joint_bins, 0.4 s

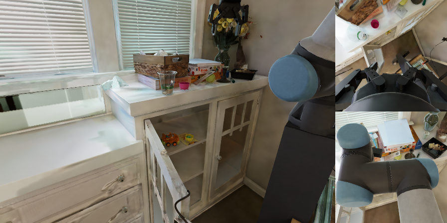R joints -203 -115 119 -96 -90 18, 348 -2 666, 3 -1 -100, -66 -75 -1, 85. Camera -3 688 637, 64 -67 -38, -72 -70 0

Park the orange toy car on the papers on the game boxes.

142 145 159 58 122 123 255
